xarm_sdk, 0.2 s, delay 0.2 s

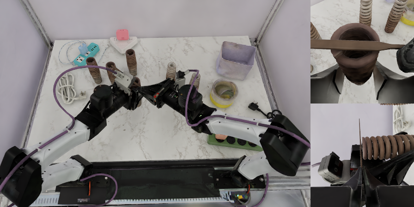R 261 74 260, 64 77 -5, -2 -4 -100, 3. L 298 102 183, 76 -60 -24, -62 -79 0, 47. Camera -184 15 936, 49 1 -87, 2 -100 -1
right.set_servo_cartesian([260.8, 74.5, 260.2, -92.7, -0.6, -39.6])
right.set_gripper_position(28)
left.set_servo_cartesian([297.7, 101.7, 183.4, 179.9, -76.2, -38.1])
left.set_gripper_position(465)

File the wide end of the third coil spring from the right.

right.set_servo_cartesian([231.1, 36.8, 219.2, -100.3, -1.0, -40.0])
right.set_gripper_position(0)
left.set_servo_cartesian([298.1, 99.7, 186.7, 180.5, -76.9, -39.4])
left.set_gripper_position(13)
